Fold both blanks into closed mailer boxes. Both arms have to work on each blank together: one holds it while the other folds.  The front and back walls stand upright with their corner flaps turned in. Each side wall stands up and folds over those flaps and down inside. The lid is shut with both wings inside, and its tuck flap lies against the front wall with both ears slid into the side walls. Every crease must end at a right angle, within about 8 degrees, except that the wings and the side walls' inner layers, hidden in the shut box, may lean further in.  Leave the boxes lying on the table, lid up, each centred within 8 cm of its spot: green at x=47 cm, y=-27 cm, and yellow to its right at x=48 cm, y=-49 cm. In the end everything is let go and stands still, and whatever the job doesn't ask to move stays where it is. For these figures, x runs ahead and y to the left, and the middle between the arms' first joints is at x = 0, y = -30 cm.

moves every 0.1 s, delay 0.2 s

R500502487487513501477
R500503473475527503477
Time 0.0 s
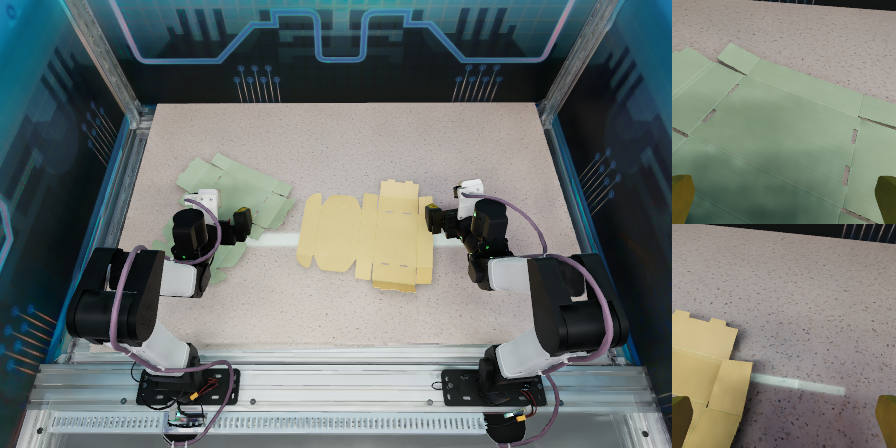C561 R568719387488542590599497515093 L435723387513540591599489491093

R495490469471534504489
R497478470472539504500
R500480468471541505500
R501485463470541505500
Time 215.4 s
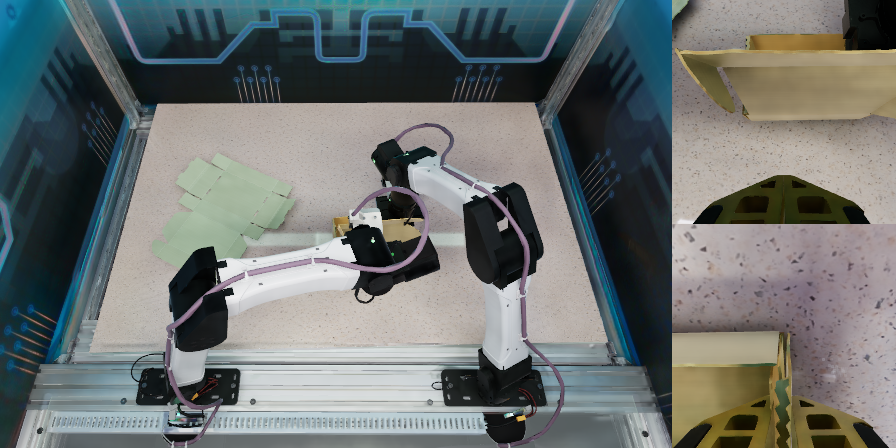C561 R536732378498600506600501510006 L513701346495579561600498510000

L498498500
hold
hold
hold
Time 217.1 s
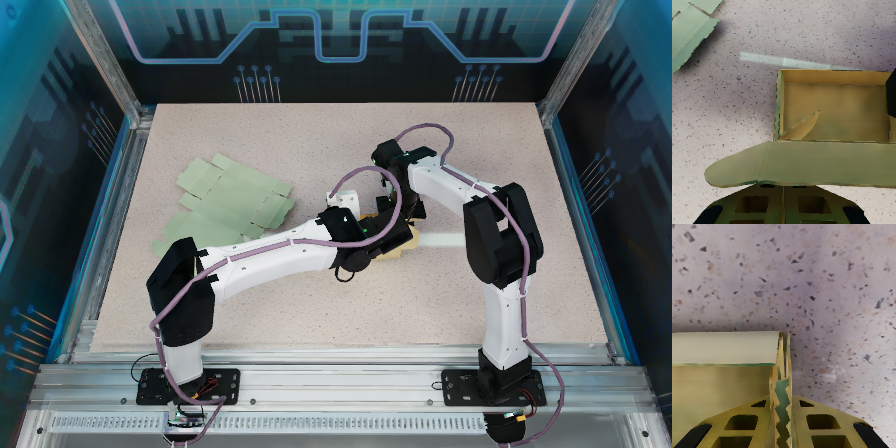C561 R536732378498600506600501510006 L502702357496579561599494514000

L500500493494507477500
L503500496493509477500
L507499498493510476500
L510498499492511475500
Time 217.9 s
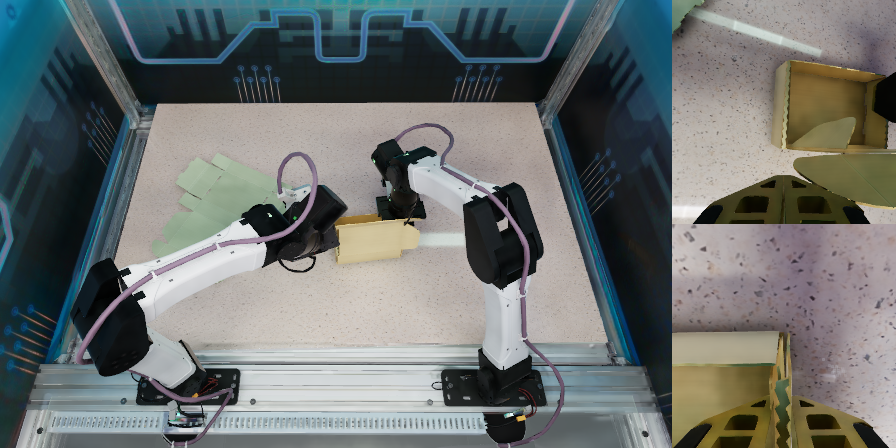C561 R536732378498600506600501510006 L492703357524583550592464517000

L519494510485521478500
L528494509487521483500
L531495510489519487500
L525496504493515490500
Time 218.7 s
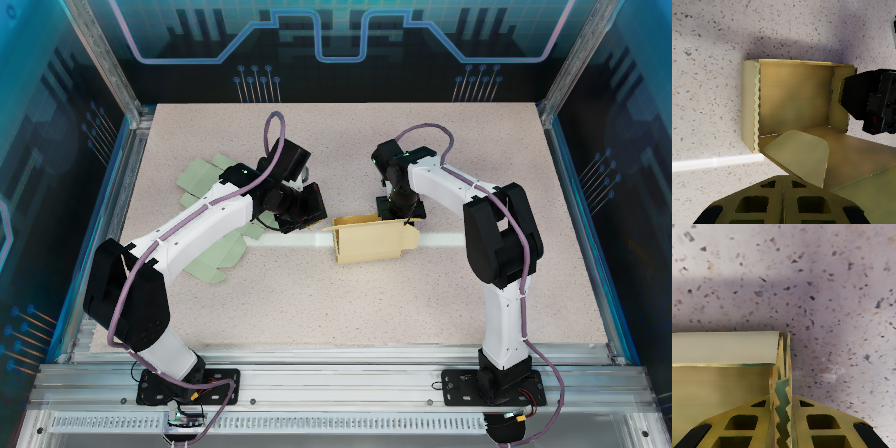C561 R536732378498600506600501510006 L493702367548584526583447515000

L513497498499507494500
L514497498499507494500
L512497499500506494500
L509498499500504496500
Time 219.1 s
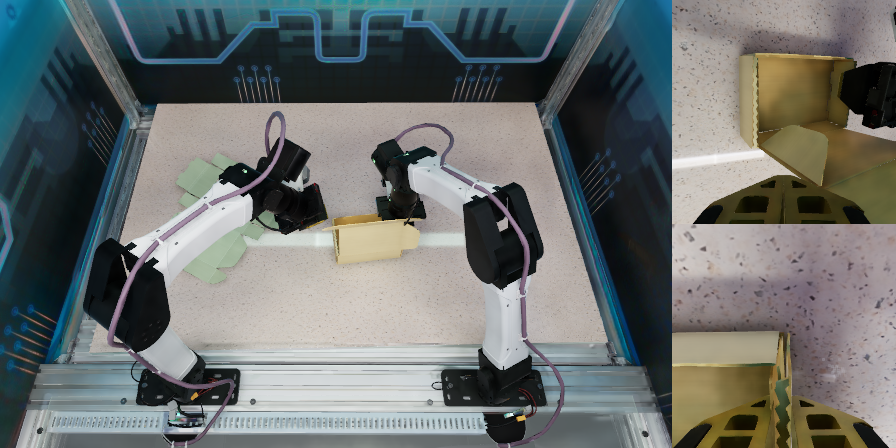C561 R536732378498600506600501510006 L494702366550583523583446513000

L507498501501502497500
L505499502
L504499502
L502499502
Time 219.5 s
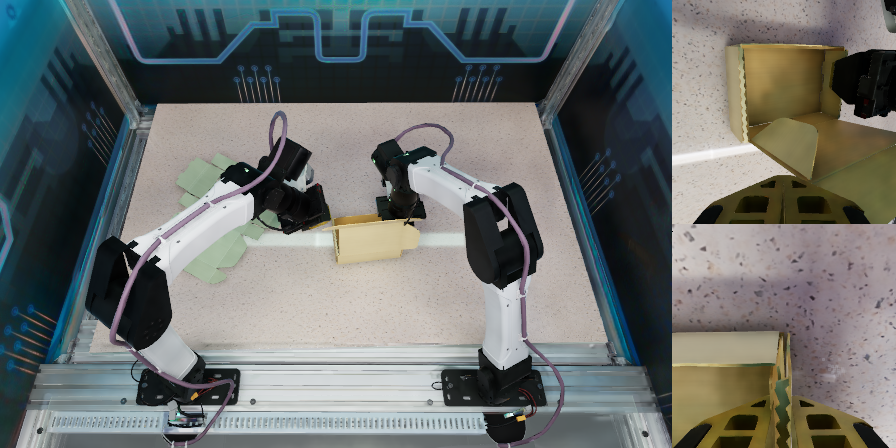C561 R536732378498600506600501510006 L496702366554582521582444511000

hold
hold
hold
hold
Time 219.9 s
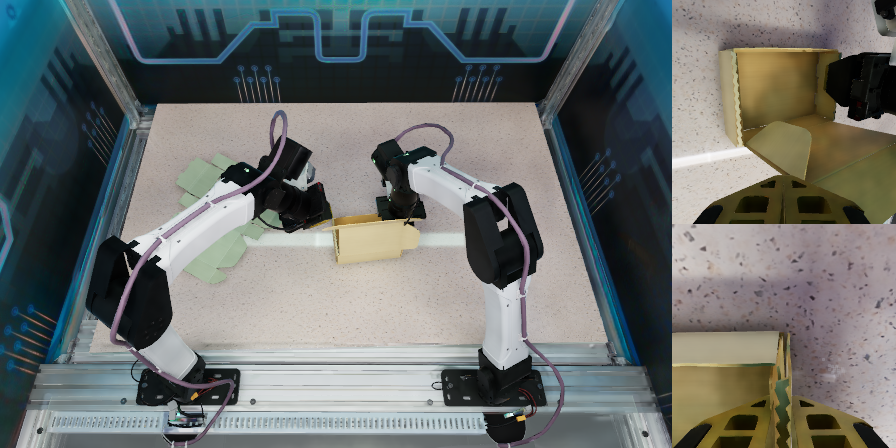C561 R536732378498600506600501510006 L496701366554581522581443511000

L494495502500499505530
L488488504501497510530
L485481507502495513517
L481479507502493516500
L481489501494483514526
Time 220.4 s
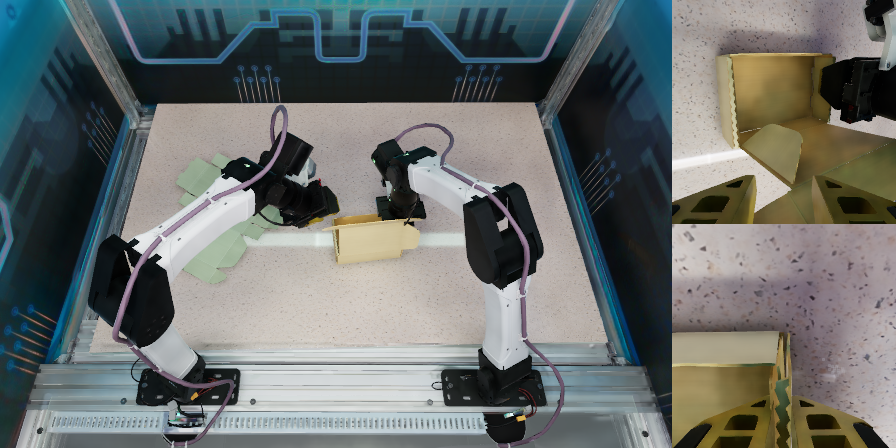C561 R536732378498600506600501510006 L497696369553581525582444510029

L484499494487473512526
L485506488481466510513
L486506487479462509500
L485503488480460509500
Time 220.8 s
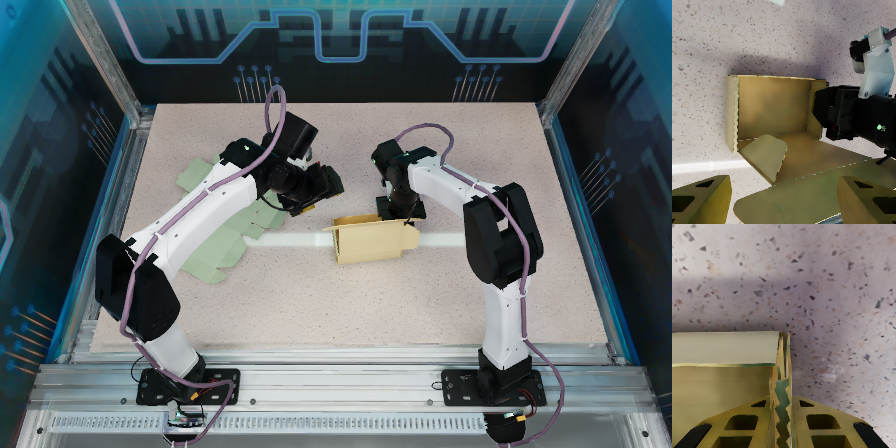C561 R536732378498600506600501510006 L495691371544585529583449522054

L484502488480459509500
L483502486480459509500
L482503485480459510500
L483502486480460510500
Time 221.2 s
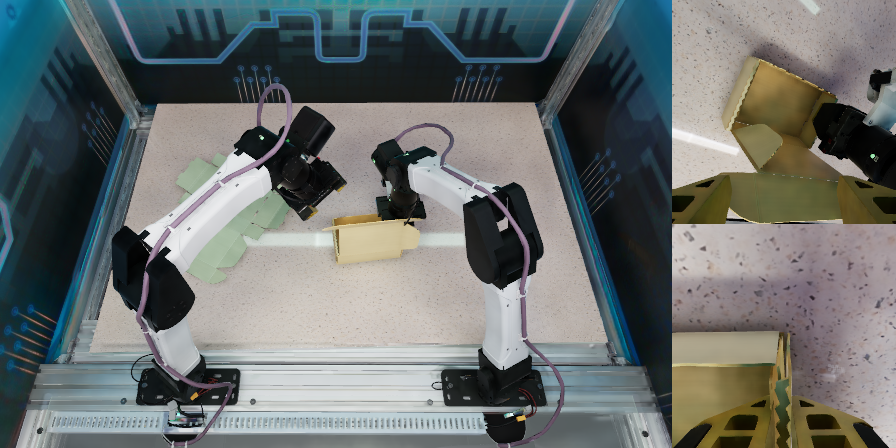C561 R536732378498600506600501510006 L496689370531591526568459560055

L484501487481460509500
L490504478486472509500
L494508467491483509500
L492509467493491509500
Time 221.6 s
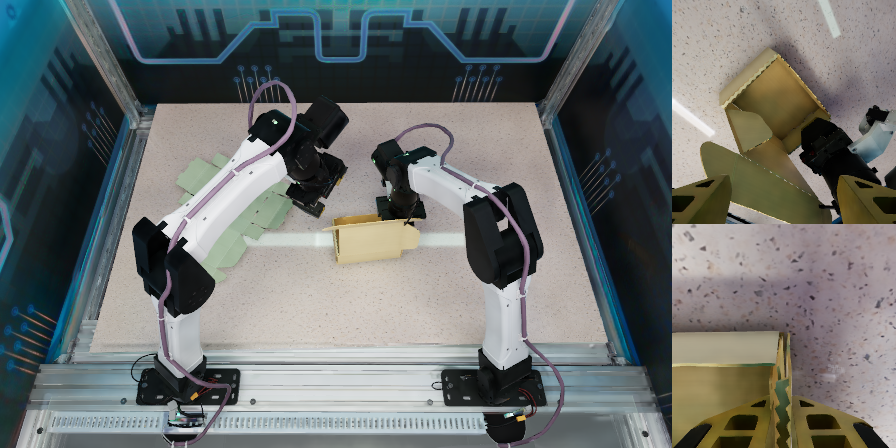C561 R536732378498600506600501510006 L497687370524594523547468582055

L487507475495494509500
L479515485492494513500
L477526488487495518500
L478530489486496519500
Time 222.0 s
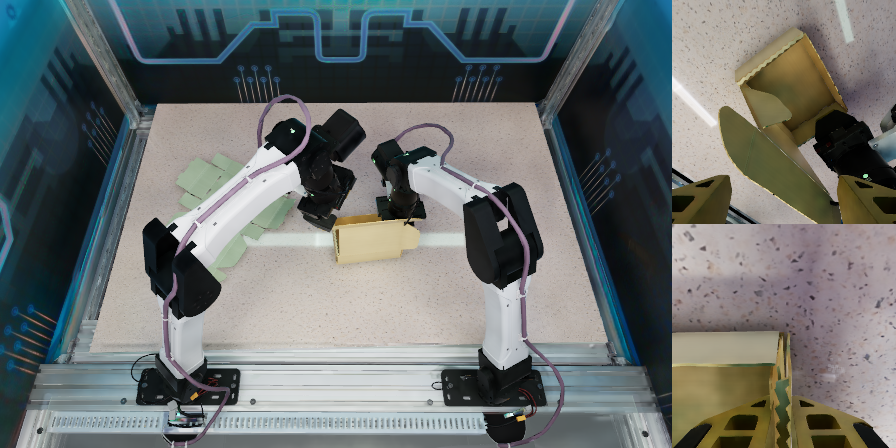C561 R536732378498600506600501510006 L501690363521596518543474587055

L481531491487496519500
L480524490489497517500
L480517491491497515500
L481510492493497513500
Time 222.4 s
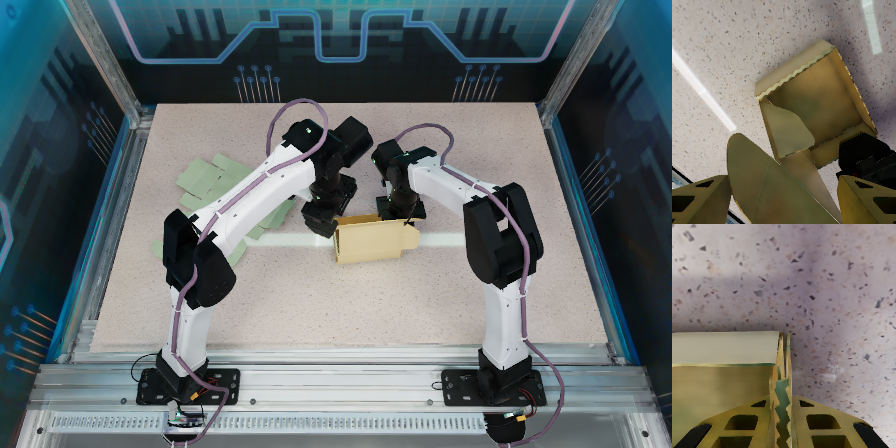C561 R536732378498600506600501510006 L500698363511599508544488589055

L481507491495497511500
L481504491496497510500
L481502491496497510500
L481502491496497510500
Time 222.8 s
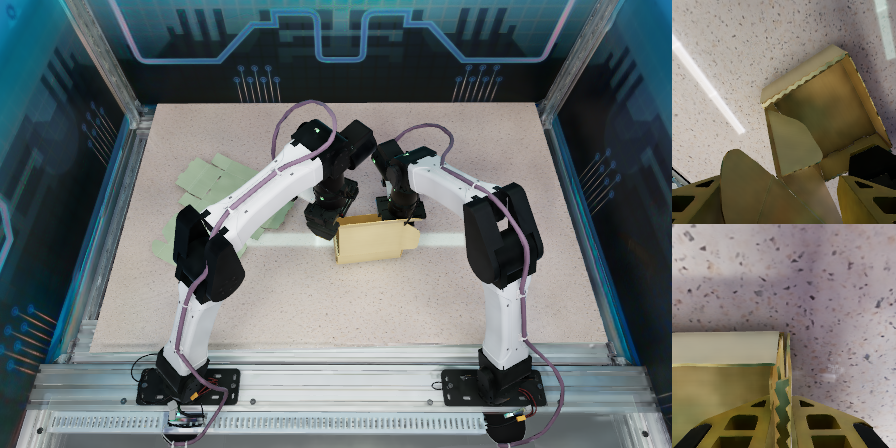C561 R536732378499600506600501510006 L500701363507600505544492590055

L481502491496497510500
L483503492496498509500
L487502493497498507500
L491502495498499505500
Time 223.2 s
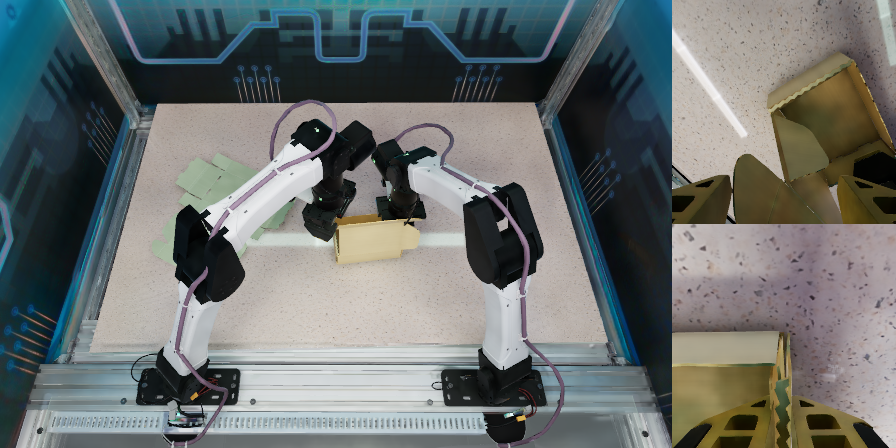C561 R536732378499600506600501510006 L498701362504600504543495590055

L495500497
L498500498
hold
hold
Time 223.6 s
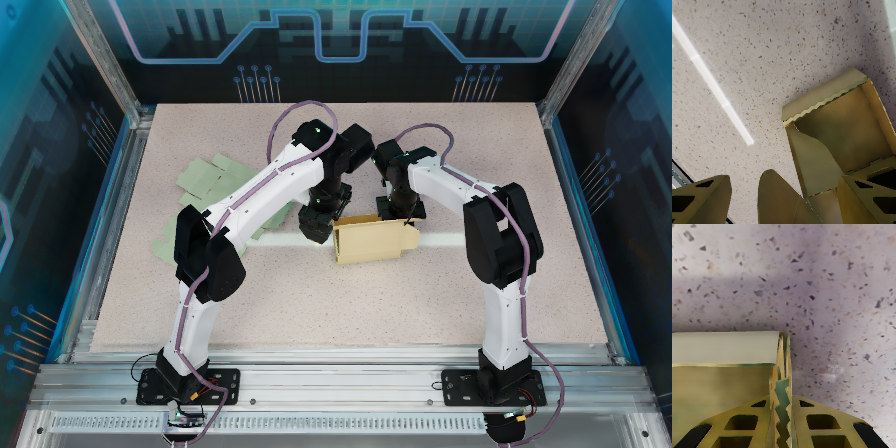C561 R536732378499600506600501510006 L495701360498600502542499591055

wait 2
L502500502500500499495
L502500503500500499495
L503500504500500499490
L503500503500500499490
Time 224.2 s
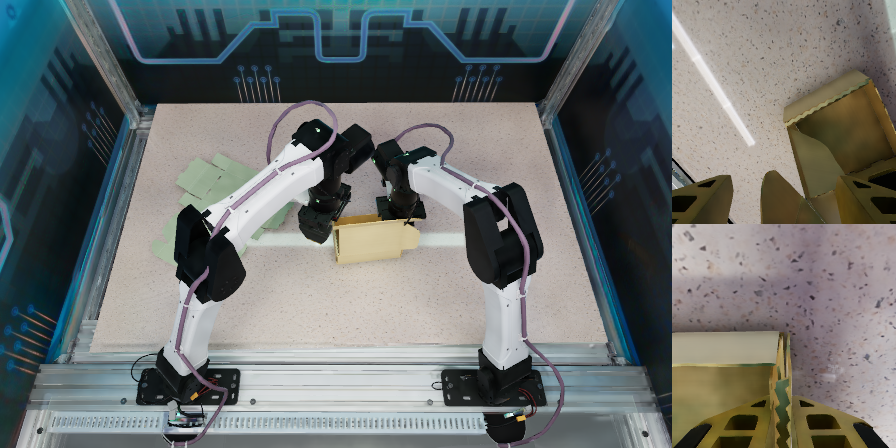C561 R536732378499600506600501510006 L495701361498600502542499591050

L501500502499500499490
L500500501499500500490
L500500500499501500490
L499500500499502500490
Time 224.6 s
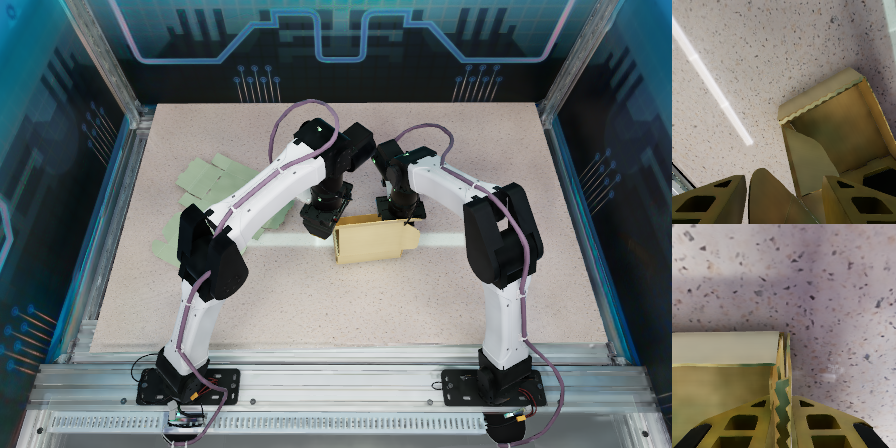C561 R536732378499600506600501510006 L496701362498600502542499591035

L498501500499509501490
L499501501500516501490
L500501504500526502490
L501501506501533503490
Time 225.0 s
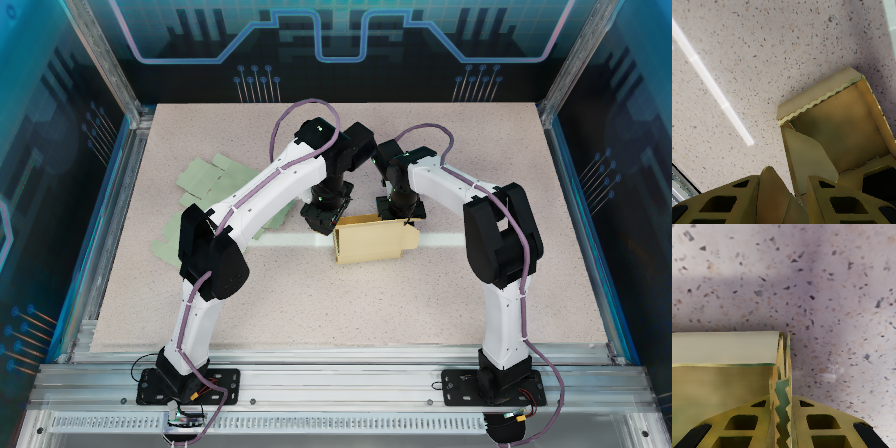C561 R536732378499600506600501510006 L496701362498600502546499589020

L503500507502539504492
L502501505503542505494
L503500504504544506495
L503500504505545506495
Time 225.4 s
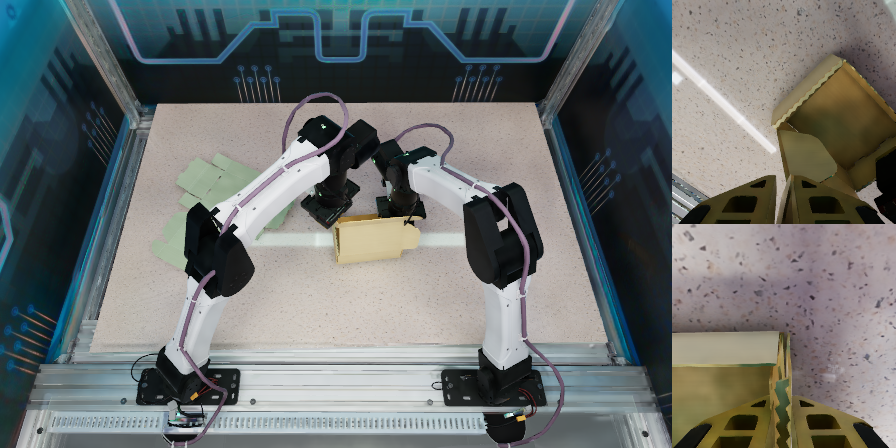C561 R536732378499600506600501510006 L498701365499600505571497570005

L506499505507544505500
L507499506508543505500
L507500506508537504500
L506500505507532502505
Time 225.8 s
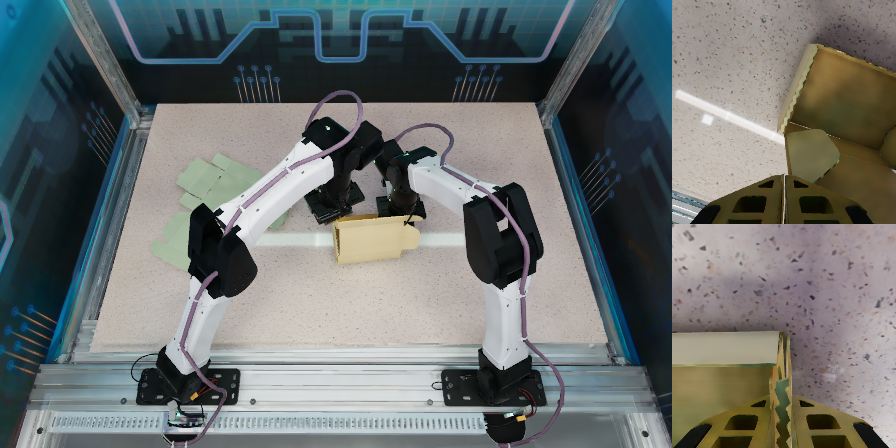C561 R536732378498600506600501510006 L499701366498600509593499537001

L505500504506521501500
L504499502504513500500
L503499499503508500500
L503498498502506499500
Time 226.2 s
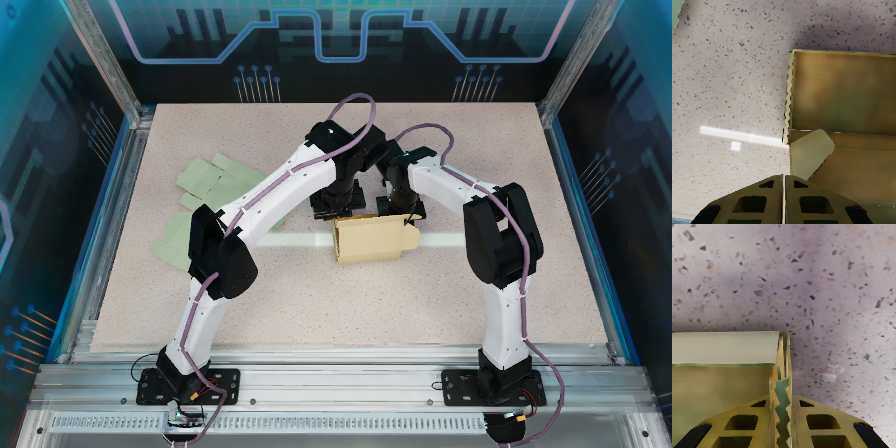C561 R536732378499600506600501510006 L500702367498599513599500516001

L503498498502505499500
L503498498502504499500
L502498497502503499500
L502497497
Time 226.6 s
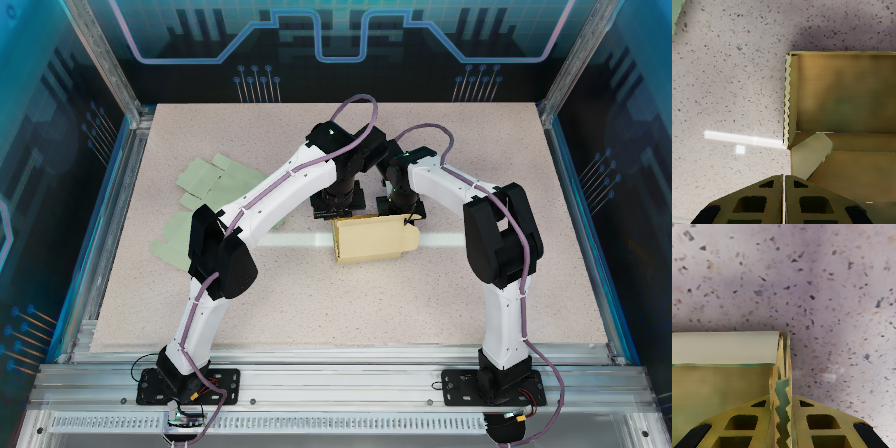C561 R536732378499600506600501510006 L500702368498599513599500513001

L502498497
L502498499
L501498500
L501498500
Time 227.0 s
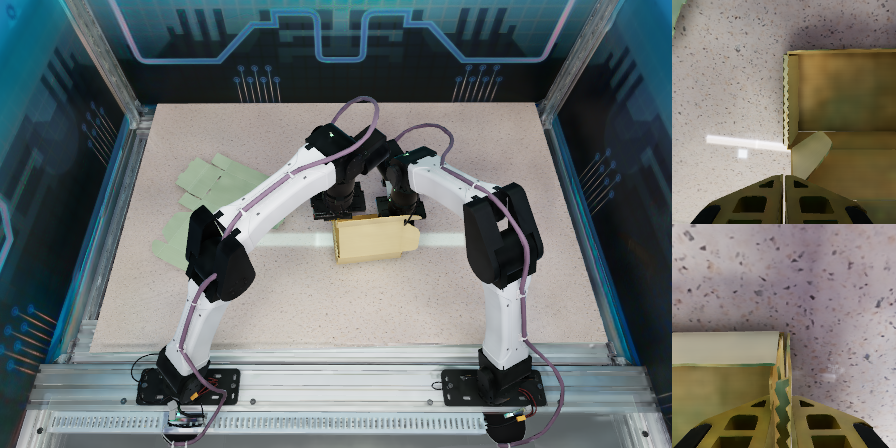C561 R536732378499600506600501510006 L500702367498599515599500511001

L501499500
L501498499
L501498500
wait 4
L500499500500500499517
L499499500500500499517
L499499500500500499510
L499497501
L500496502
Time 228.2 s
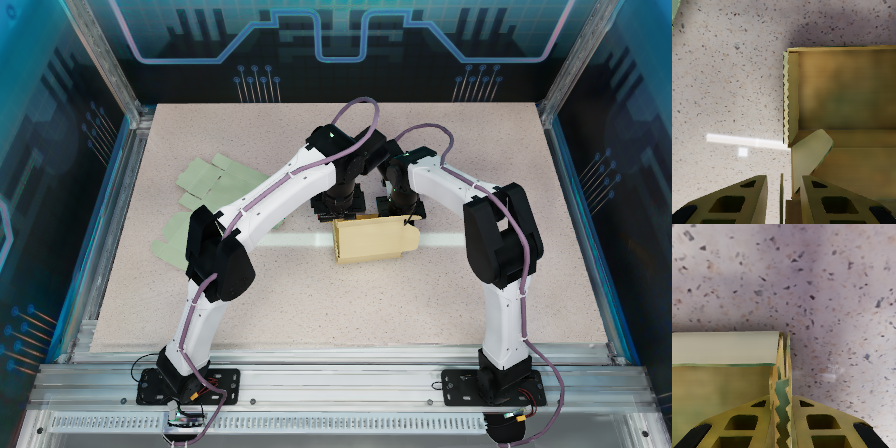C561 R536732378499600506600501510006 L500703367498599513599501511017

L500496502
L500496502
L500497502
L500498502
L500500502
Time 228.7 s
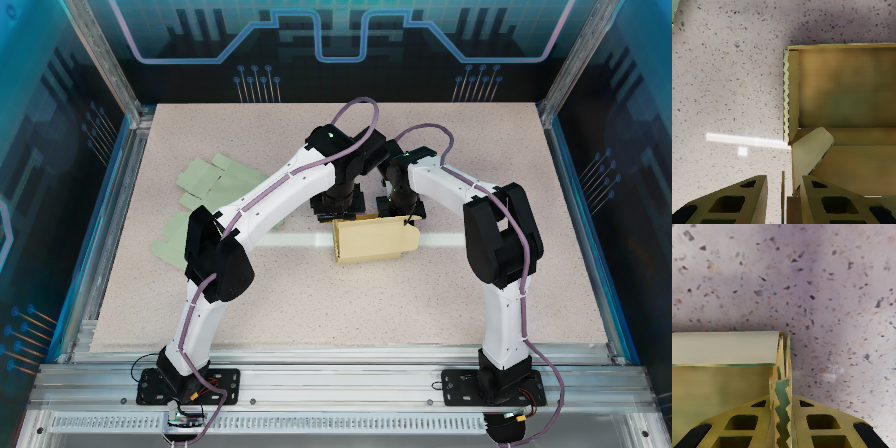C561 R536732378499600506600501510006 L500702366499599514599500511017

hold
hold
hold
hold
